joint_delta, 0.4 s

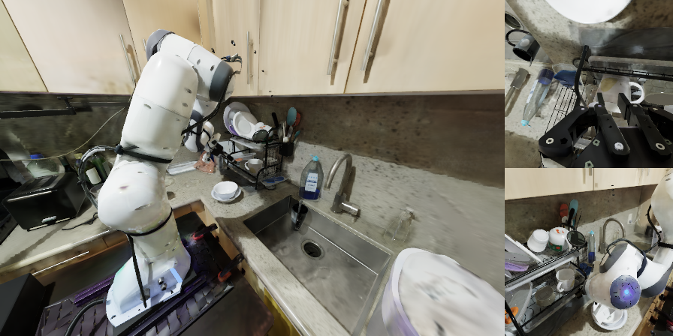R joints -12 28 62 -126 -88 110 112, 512 310 196, 66 -36 -66, 27 93 -23, 28. Camera -9 -413 561, 62 66 -42, 73 -68 1

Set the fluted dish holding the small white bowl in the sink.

R595572479570590387379501
